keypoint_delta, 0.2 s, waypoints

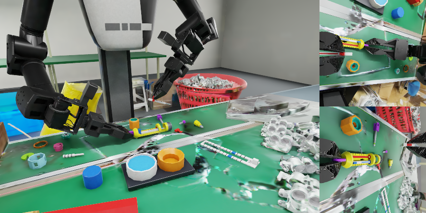R -117 346 644, 79 50 36, 41 2 -91, 6. L -20 223 723, -60 77 -23, -47 -10 88, 5. Camera 366, -1 34 94, 100 2 0

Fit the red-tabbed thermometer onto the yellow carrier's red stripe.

R500500500502500495497500506 L474506477498497493494496502
